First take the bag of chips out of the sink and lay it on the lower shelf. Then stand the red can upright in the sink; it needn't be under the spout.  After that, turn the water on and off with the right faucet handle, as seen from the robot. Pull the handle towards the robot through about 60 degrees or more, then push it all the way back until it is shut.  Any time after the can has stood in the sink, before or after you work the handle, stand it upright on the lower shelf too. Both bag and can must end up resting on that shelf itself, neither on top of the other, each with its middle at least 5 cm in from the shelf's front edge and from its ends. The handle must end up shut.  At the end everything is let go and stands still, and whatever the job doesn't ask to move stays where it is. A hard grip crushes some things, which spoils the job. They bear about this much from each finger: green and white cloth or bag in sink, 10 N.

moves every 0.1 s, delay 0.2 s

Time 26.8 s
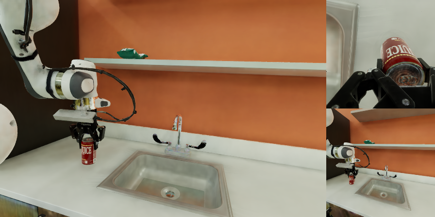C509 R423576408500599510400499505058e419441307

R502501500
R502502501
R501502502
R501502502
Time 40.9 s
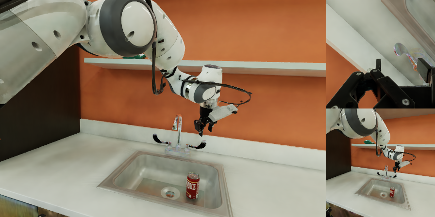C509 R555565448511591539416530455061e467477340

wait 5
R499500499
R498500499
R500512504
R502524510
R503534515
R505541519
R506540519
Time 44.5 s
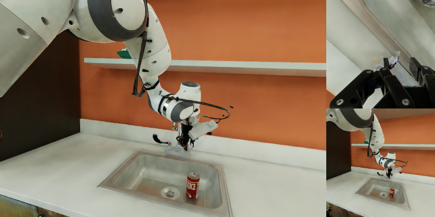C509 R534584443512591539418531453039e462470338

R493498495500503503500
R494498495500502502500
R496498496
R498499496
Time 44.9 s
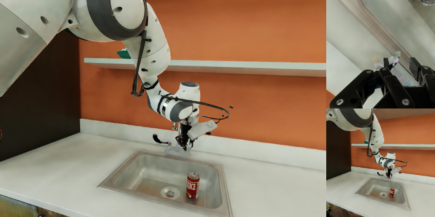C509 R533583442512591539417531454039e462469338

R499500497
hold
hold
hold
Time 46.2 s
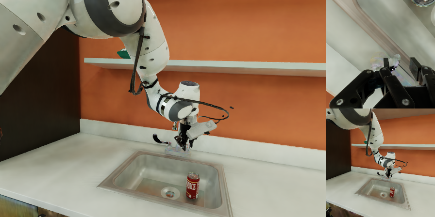C509 R532583441511591539416530455039e461468337

R524500501
R535500504
R543499510
R545501519
R545502526
R536502525
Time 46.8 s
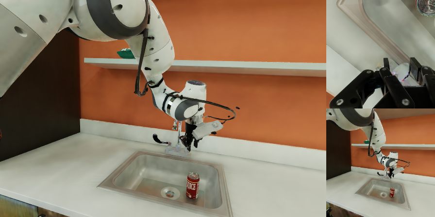C509 R539582439510592538415528455039e464470337

R532502530502499498500
R529502530502499498500
R528501530
R523501526
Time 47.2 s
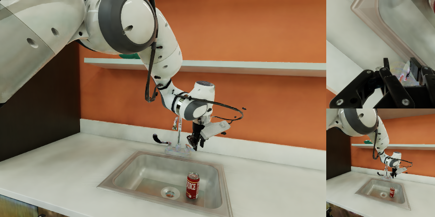C509 R547583442510592538415527455039e468476339

R520501525
R517501524
R515501523
R514501522
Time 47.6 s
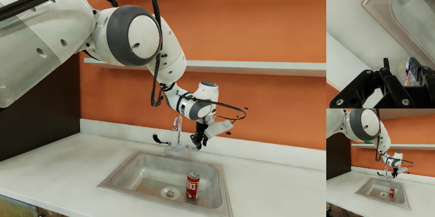C509 R551583447509592539415528455039e470481341

R514502521
R514502520
R514502520
R512502517
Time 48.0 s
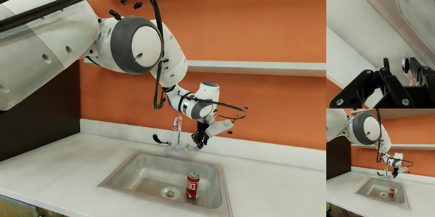C509 R553583450509592539416528454039e471484343

R511502514
R509502512
R508502510
R508502509
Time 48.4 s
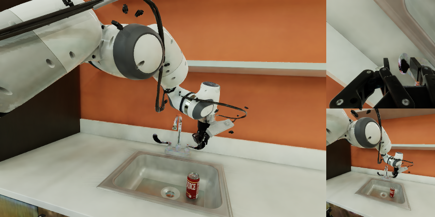C509 R554583452509591539416528454039e472487344

R507502509
R507501508
R505501506
R504501503
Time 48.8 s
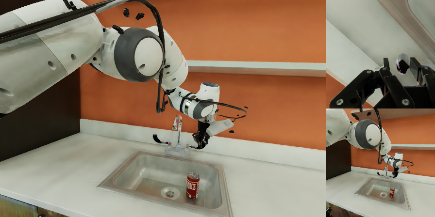C509 R555583453510591539416529455039e472488345

R503500501
R503500501
R503500501
R503500501
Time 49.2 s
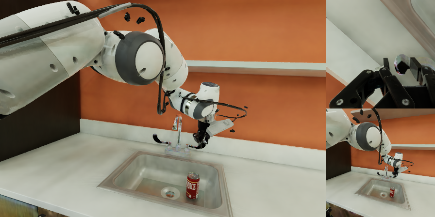C509 R555583454510592539416529455039e472489345

R503500501
R503500501
R503500501
R503500501
R503500501
R503500501
R503495501500500499522
R503490501500500499522
R502481498500500499518
R500473493500500500509
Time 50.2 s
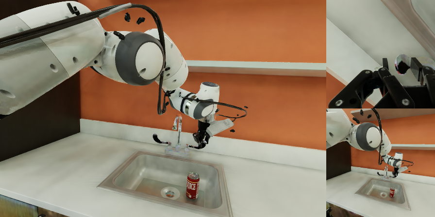C509 R556583455511592539416529455047e472490345

R495463483
R491454474
R484460461501506503500
R477471451503512506500
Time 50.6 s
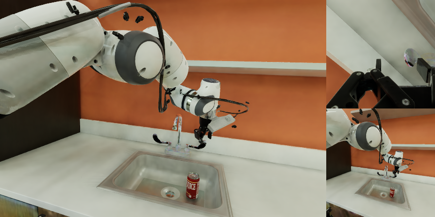C509 R558576456513591540416532456061e472488345

R470486443505517508500
R465496440506519509500
R462502439507521509500
R460504440507522509500
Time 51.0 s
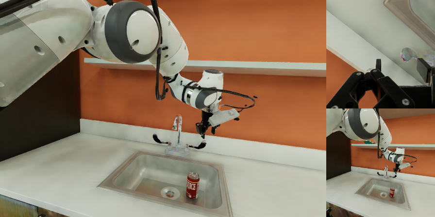C509 R558569447515589542410531468061e469478339

R459507441508523508500
R458509443508524508500
R458514444507524508528
R458517446507524508528
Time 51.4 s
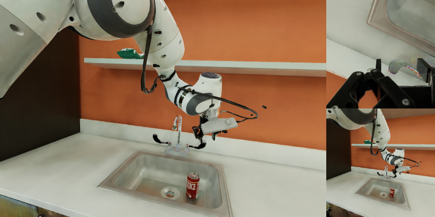C509 R554572435519587546404525492061e466469332

R458521449507523507525
R459524451507523507515
R460527453506522506506
R462529456505521506500
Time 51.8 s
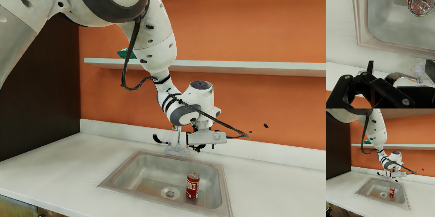C509 R547579426524584549403517518085e464464328

R470520465503514504500
R473520469502513504500
R476519472503513503500
R476520473503513503500
